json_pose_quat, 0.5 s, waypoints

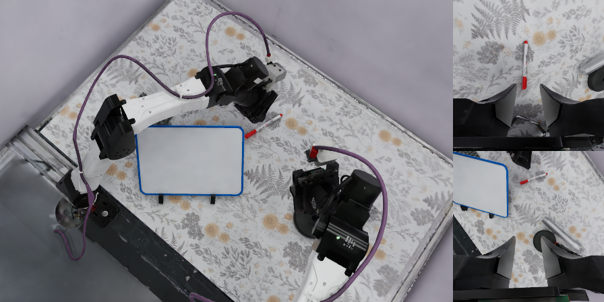R 357 -162 271, 39 62 -68, 81 -59 -6, 44. L 494 58 112, 49 -34 -80, -24 -94 25, 46. Camera 112 -133 1086, 23 18 -96, 63 -78 0
{"right": {"position": [0.357, -0.162, 0.271], "rotation": [0.208, -0.822, -0.405, -0.342], "gripper": 0.044}, "left": {"position": [0.494, 0.058, 0.112], "rotation": [0.154, 0.946, -0.082, 0.273], "gripper": 0.046}}

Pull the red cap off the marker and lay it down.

{"right": {"position": [0.353, -0.158, 0.277], "rotation": [0.216, -0.811, -0.419, -0.347]}, "left": {"position": [0.503, 0.045, 0.064], "rotation": [0.094, 0.953, -0.136, 0.253], "gripper": 0.034}}
